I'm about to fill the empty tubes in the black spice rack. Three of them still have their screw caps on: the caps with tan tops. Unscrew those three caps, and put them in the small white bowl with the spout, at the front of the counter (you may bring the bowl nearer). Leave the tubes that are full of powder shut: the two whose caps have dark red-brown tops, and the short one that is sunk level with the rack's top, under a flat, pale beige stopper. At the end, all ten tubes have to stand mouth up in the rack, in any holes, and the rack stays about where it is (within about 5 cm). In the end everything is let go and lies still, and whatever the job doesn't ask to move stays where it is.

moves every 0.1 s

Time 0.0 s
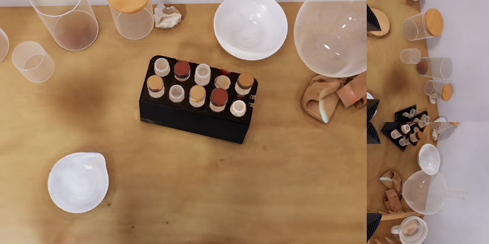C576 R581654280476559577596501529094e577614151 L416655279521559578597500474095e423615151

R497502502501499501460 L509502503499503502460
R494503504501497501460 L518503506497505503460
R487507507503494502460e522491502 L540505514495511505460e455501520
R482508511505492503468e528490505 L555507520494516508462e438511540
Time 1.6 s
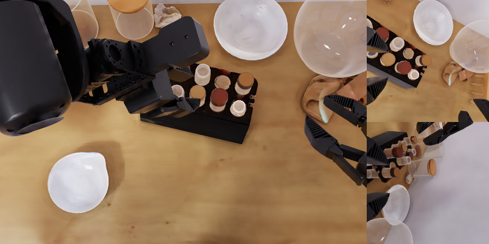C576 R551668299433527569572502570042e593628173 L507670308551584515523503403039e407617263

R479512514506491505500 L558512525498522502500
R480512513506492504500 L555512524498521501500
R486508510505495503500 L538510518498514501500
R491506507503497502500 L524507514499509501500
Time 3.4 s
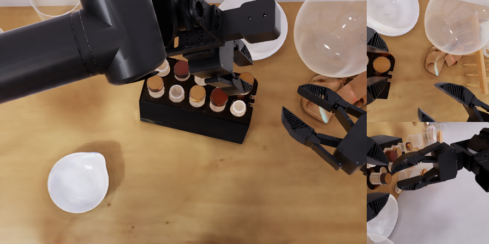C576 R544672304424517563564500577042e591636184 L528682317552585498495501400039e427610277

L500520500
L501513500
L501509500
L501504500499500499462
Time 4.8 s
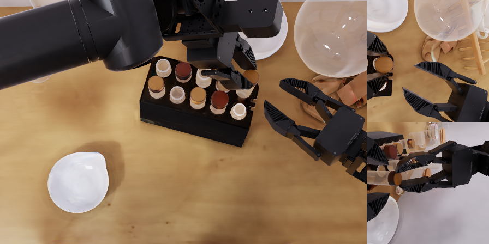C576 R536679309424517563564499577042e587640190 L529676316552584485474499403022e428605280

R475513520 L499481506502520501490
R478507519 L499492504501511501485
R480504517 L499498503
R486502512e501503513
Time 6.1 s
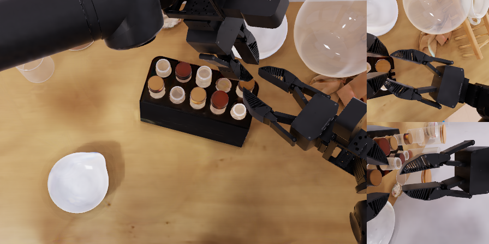C576 R531680314424517563564500577042e585642195 L528673318549585480463500407030e430601282

R541486471 L500504500500490500514
R538487475 L500507498500483500500
R527489482 L501509498500477500500
R513493491 L501507495499482499500
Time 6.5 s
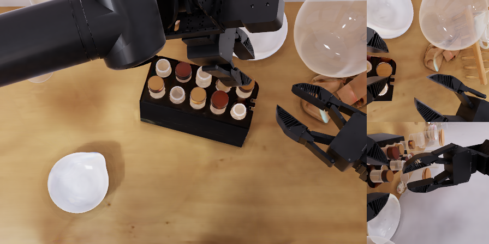C576 R543676305424517563564500577042e592637187 L528677318551586494487501401038e427605280

R505497497 L502504495499488498500
L500501499500493499500
L501500498
hold
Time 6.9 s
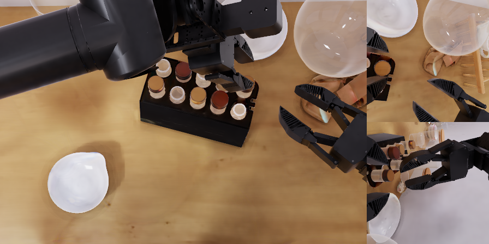C576 R543676305425517563564500577042e592636186 L528678318553585498495501400038e426609278

hold
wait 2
L501502498
L501505496
L501511494
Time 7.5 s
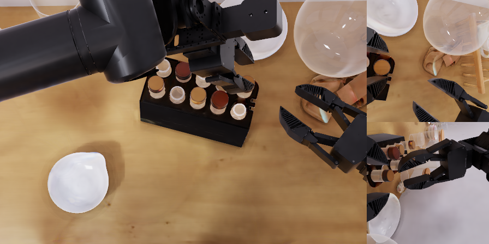C576 R544675305424517563564500577042e592636186 L529679317553585498496501400038e427609278

L501516494
L501518495
L500518498
L500513500
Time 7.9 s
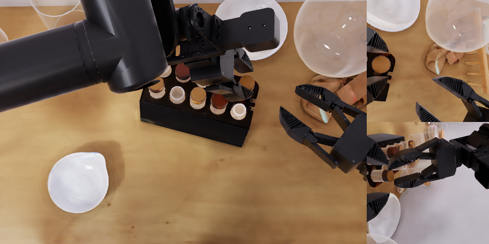C576 R544675305424517563564500577042e592636186 L529685316553585498496501400038e427612276

L499510500
L500505500499500500462
L500503499499500500462
L500502500500500500471
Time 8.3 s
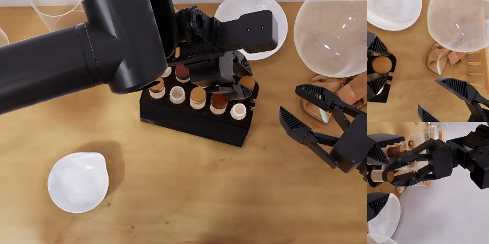C576 R544675305424517563564500577042e592636186 L529686316553585498496500400028e427613276

L500501500500500500473
L500501500500500500473
L500502500500500500473
L500498500500503500490
L500494501500506500490
L500489502500509500490
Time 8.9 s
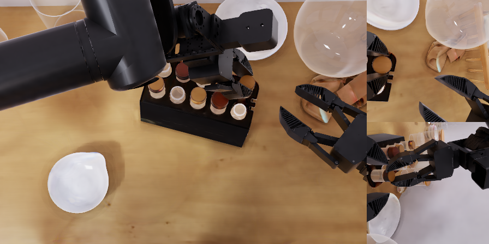C576 R544675305424517563564500577042e592636186 L529685316553585494490499400028e427611277

L500485502500510500490
R496503502 L500483502501511500490
R492505504 L500482501501512500490
R483510510 L500483501501512500490
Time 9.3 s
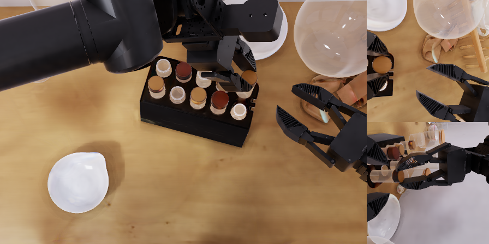C576 R541677306424517563564499577042e591637187 L529678316552584486474500403028e428606280

R476514514 L501483502501511500490
R474512516 L500486501500509501490
R475510517 L500488501500508501490
R478506517 L500493501501505500490
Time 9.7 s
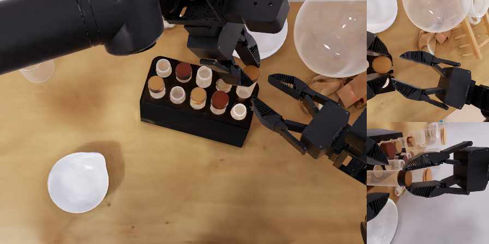C576 R532681312424517563564499577042e587642193 L529673316549585480462500407028e430602282

R480504515 L500498501
R487503511
R491503507
R495503504499501500460
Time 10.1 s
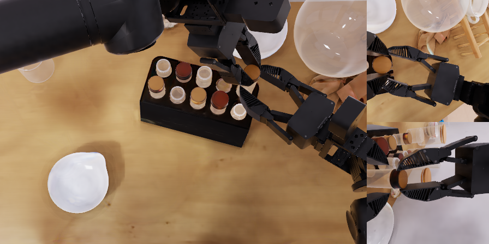C576 R528682316424517563564500577038e584643197 L529673316549585480462500408028e430601282

R497501502499500500460
R498500500500500500468e505499502
R499500501500500500473e505499502
R499500500500500500473
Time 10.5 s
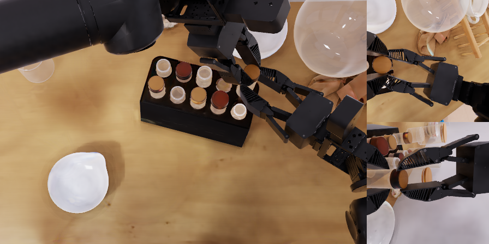C576 R527682316425518563564500576028e585643197 L529673316549585480462500408028e429601282

R499500501500500500473
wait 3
L501500499500491500490
L501500499500482500490
L500499498500476500490
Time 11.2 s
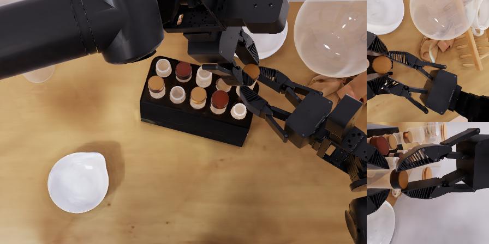C576 R527682316425518564565500576028e585643197 L529673316551585489479500402028e427604280

L501498498499473499490
L501498498499472499490
L501498498500473499490
L501498498500474499490
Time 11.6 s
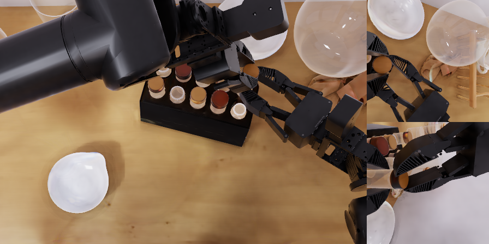C576 R527682316425518564565500576028e585643197 L528673316551585511518501402028e428615274

L502497499499475499490
L502497499498477499490
L502498499499478498490
L502498499499480498490
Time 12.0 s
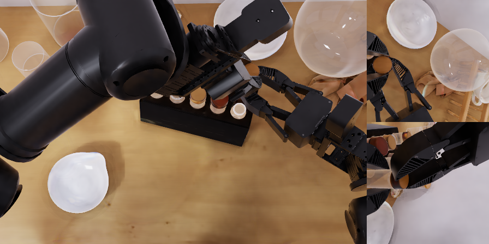C576 R527682316425517563564500576028e585643197 L528673316545585527548502413028e438629265

L502498499499481498490
L502499500499480499490
L502499499498478499490e527520476
L502499499498475498490
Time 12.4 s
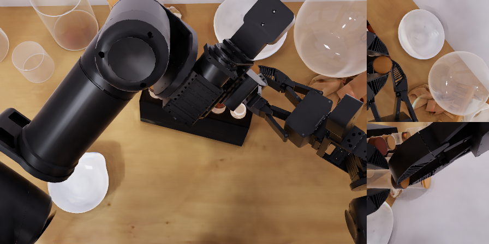C576 R527681316425517564564500576028e585643198 L528672316535585539572502431028e446636258

L502499499499472498490
L502498498499473499490e503507489
L501495498499476500490e500502497
L501490499500488500490
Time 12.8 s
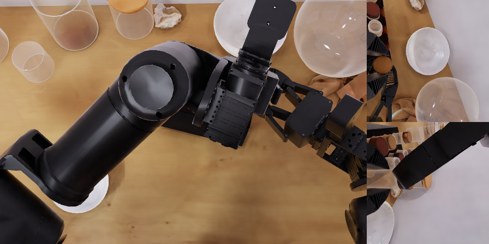C576 R527682316425517564565500576028e585643198 L529670316521585548592500460028e449639253

L501488499
L499491502e480484523
L498496503e489491513
hold
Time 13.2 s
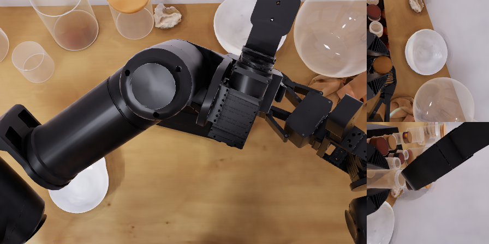C576 R527682316425517563564500576028e585643198 L529667316520585549592500462028e444635259

hold
hold
hold
L492500496499501500490
L484499492499503501490
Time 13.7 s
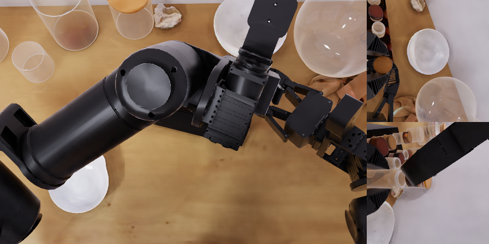C576 R527682316425517563564500576028e585643198 L528667315521585548592499461028e443635259

L466501484498508503490e457489507
L453503475498513505490e444487503
L442512472498516506490
L441518468496519505490
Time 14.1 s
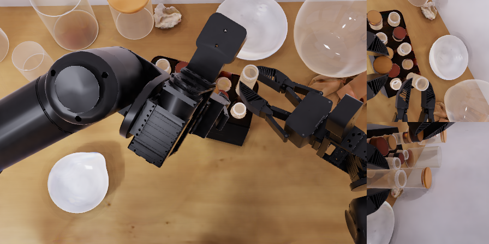C576 R527682316425517563564500576028e585643198 L508671304525589539582503443028e419629259

L438524467496519505490
L438524469497518505490e442480476
L440528468497517504490e446479472
L442529470497517503490
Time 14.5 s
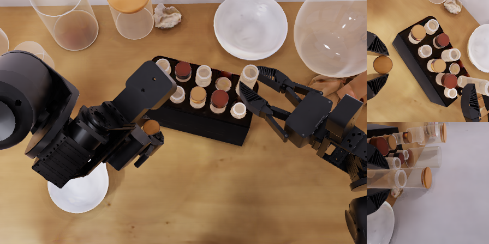C576 R527682316425517563564500576028e585643198 L486680293528592529566503425028e398623251

L444530468497517503490
L444530469497516503490
L446530467497516502490
L447531465497516502490e464455464
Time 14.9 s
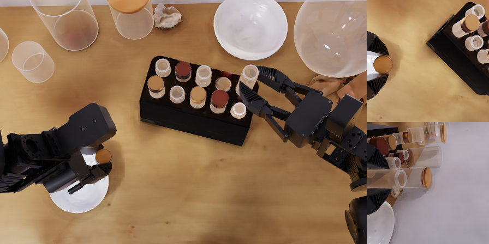C576 R527682316425517564564500576028e585643198 L461694281532593518544502410028e379609235

L461524471497512502490
L476517479497507501490
L489508491498503500490
L494504497
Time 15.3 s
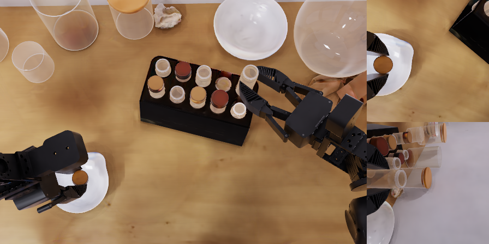C576 R527682316425517564564500576028e585643198 L452699274532594511535499406028e374601229

hold
hold
hold
L499507501
L500512502
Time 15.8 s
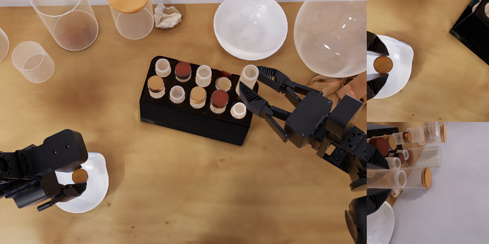C576 R527682316425517564564500576028e585643198 L452701275532594512535500406028e374602229

L501521501
L501526502
L501524500
L500518500
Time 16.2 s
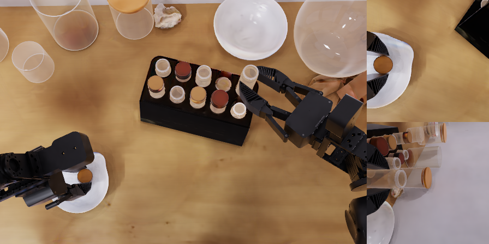C576 R527682316425517564564500576028e585643198 L453709276532594512535500406028e376606230

L500509500500500500514
L500503499500500500511
L501501499500500500509
hold
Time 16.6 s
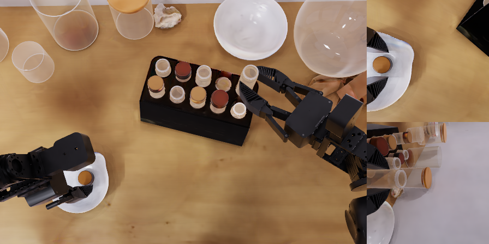C576 R527682316425517564564500576028e585643198 L453710276532594512535500406038e377607230

hold
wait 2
L501493501
L503486502
L514469510501502499500
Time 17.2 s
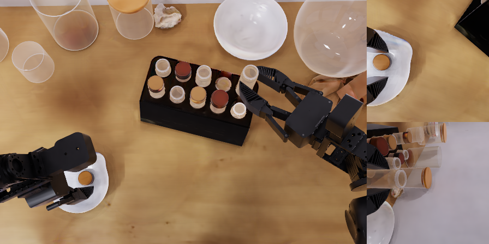C576 R527682316425517564564500576028e585643198 L454707275532594510535499406038e377607232

L523458516501504499500
L540452526502507499500
L549452531502509499500
L555451534502510497500
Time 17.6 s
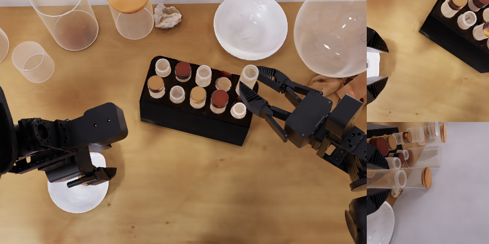C576 R527682316425517564564500576028e585643198 L467693282533594507527498404038e382610241

L554452535502510498500
L553455536502510498500
L554456536502510498500
L552466535502510499500
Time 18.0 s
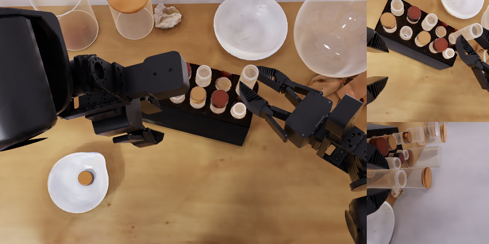C576 R527682316425517564564500576028e585643198 L492673296537593502510498401038e401609264

L554473534502510499500
L554482533501510499500
L554487534501510499500
L551492533501509499500
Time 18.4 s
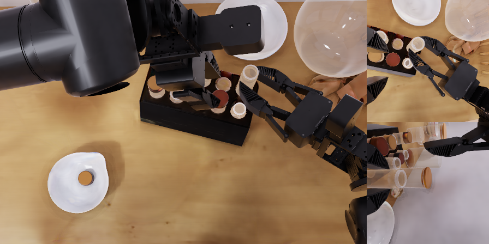C576 R527682316425517564564500576028e585643198 L515666308539592497495499400038e420602279

L548494532501509499500
L534504523501506499500
L521512517501503499500
L508519507
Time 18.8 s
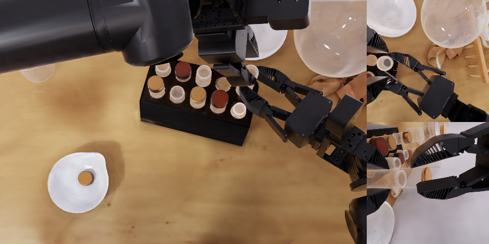C576 R527682316425517564564500576028e585643198 L528667316541591495487501401038e432598283

L503520502
L500515500
L500509499
L500503500500500500463
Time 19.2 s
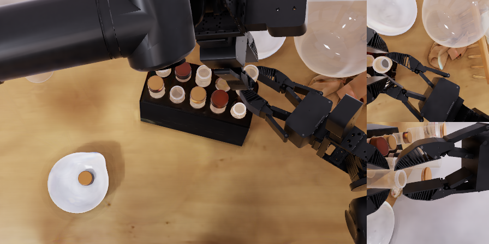C576 R527682316425517564564500576028e585643198 L529673316541591495487500401033e433601283

L500501500500500500463
L500500501500500500472
L500500500500500500478
L500500500500500500478
L500500500500500500478
R500500500500500500515
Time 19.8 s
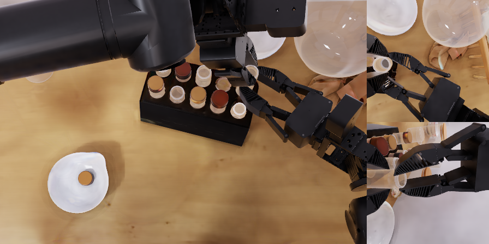C576 R527682316425518564564500576028e585643197 L528673316541591495487500401023e433601283

R500500500500500500515
R504499496500500500513
R508498493500500500506
R520495485
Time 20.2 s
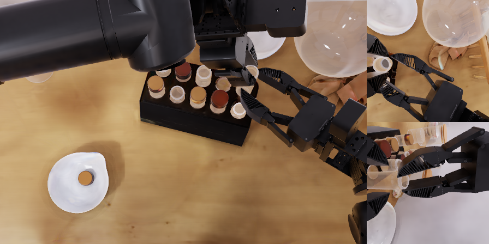C576 R529681314425517563564500577041e586642195 L528673316541591495487500401023e433601283

R528492479
R533490475 L500504500
R534487474 L500509500
R526489481 L500519499
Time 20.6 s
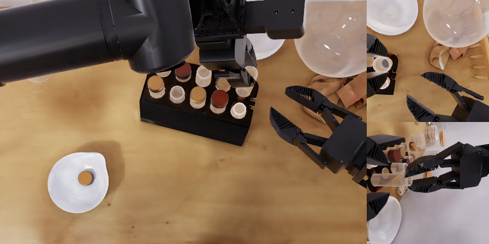C576 R541677304425518563564500576042e592636187 L529676316541591495487500401023e433602282

R518493487 L501526499
R508495494 L500526499
R504498499 L500522499
R500498501 L500514500
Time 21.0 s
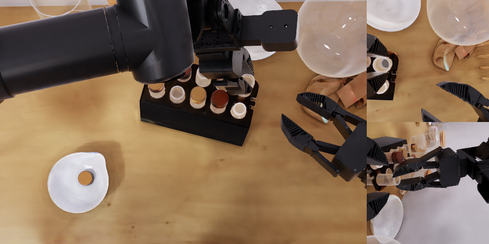C576 R544676301425518563564500576042e594634184 L529684316541591495487500401023e435606281

L500508500
L500503500500500500516
L500501500500500500516
L500500500500500500514
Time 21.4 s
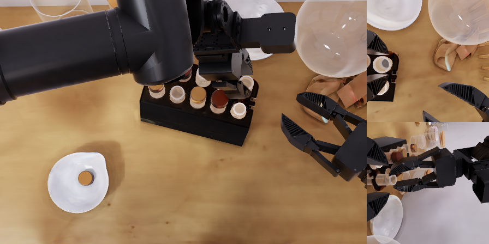C576 R544676301425518563564500576042e594634184 L528686316540591495487500401034e435606281

L500500500500501500507
hold
hold
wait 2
R496499499 L501496500
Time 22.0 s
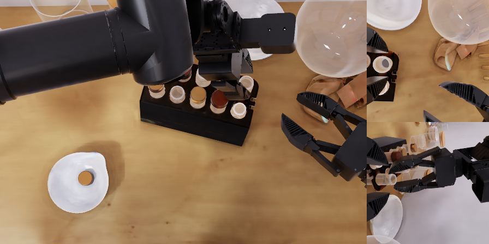C576 R544676302425518564565500576042e594634184 L528686316540591495487500401038e435606281

R492498498 L501492500
R482497495 L497484499501500502500
R473497493 L494477498501501503500
R468495492 L481481495503506510500
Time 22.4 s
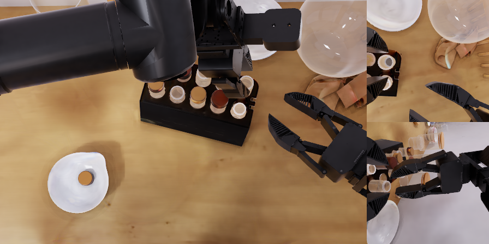C576 R537674301425518564565499576042e592634182 L526681315536593495485500401038e435602282

R467495492 L468489492505509517500
R468495492 L460497489506511522500
R469495492 L458501488506512524500
R477496493 L468502491504510518500
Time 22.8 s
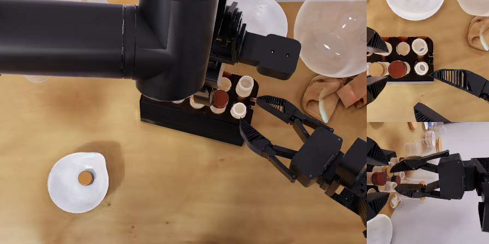C576 R525672298425518564565499576042e589635180 L511679311507600499470501405038e437591286

R484497495 L479502494502507511500e504491502
R492500497 L489501498501503505500e500499500
R496500498 L497501497
L499501498
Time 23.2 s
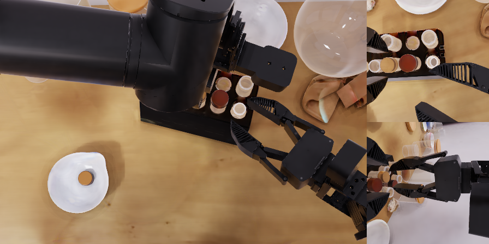C576 R522671298425517563564500577042e588635180 L507680311500600500466501406038e437589286

hold
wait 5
L500505500
L500509499
L500514500
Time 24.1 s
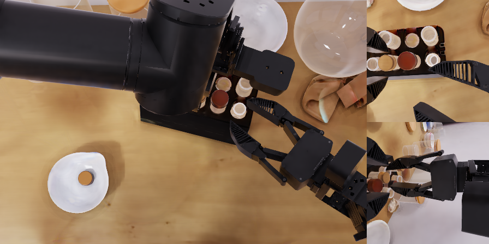C576 R522671297425518563564500576042e588635179 L507682310500600500466500406038e437590286

L501517500
L500514500
L500509500
L501503502500500500462
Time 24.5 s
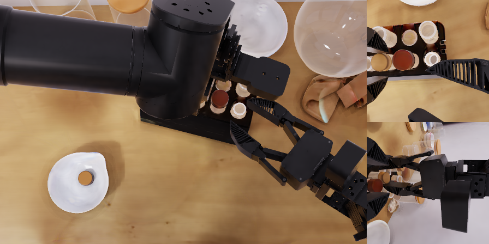C576 R522671297425518563564500576042e588635179 L506687310500600500466500406034e438593285

L502501502500500500462
L502500500500500500471e500505499
L501500499500500500473e499506499
L501501499500500500473
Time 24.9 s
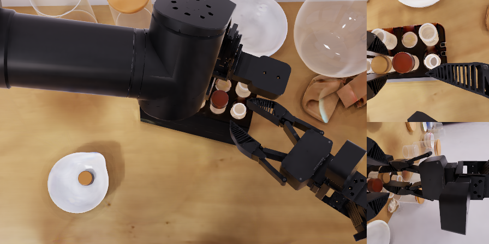C576 R522671297425518563564500576042e588635179 L507687310500600501467500406028e438594285

L501500499499500500473
hold
hold
hold
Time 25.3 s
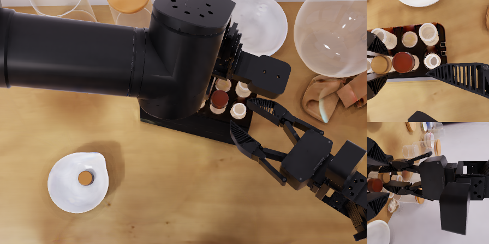C576 R522671297425518563564500576042e588635179 L507687310500600500467500406028e438594285

hold
L501494499
L501489500
L501481500500508499490
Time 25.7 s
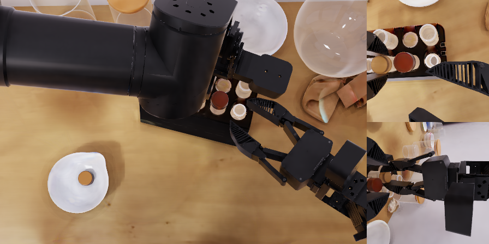C576 R522671297425518563564500576042e588635179 L507684310500600499465499406028e438592285

L501476501501515499490
L500475503501523500490
L499476503501528500490
R496503503 L498478504501530500490e485480500
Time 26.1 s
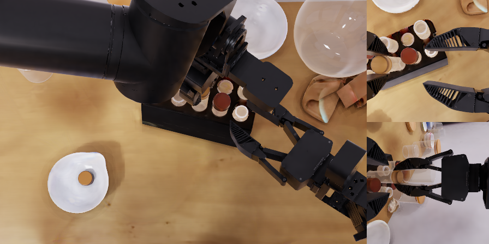C576 R522672298425518563564500577042e588636180 L508675309500600499435499424028e434582287

R492505506 L498481504501530500490e487486499
R483509513 L498488503501529500490
R476513518 L498491504501529500490
R474511519 L498495504501529500490
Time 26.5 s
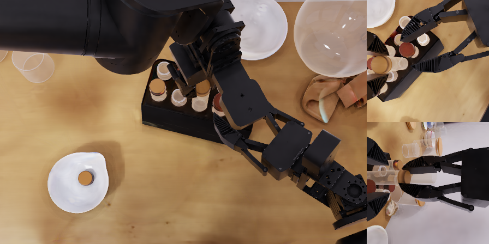C576 R515676303425518563564500576042e584640185 L508671309500600499408500460028e431578286

R476509519 L498497504501528500490e499502500
R479505518 L498499504501528500490e502506500
R480503516e497508522 L500500503500528500490
R486502512e503504518 L500499504500524500490
